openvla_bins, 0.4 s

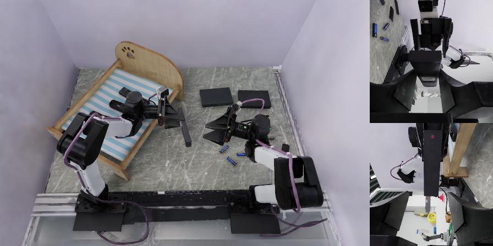R 87 27 843, -96 -25 14, -2 52 85, 76. L -16 -11 870, 100 2 1, 2 -52 -86, 41. Camera 958, 2 -50 -86

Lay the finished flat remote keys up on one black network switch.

124 132 127 128 128 128 225 128 128 128 128 128 128 0
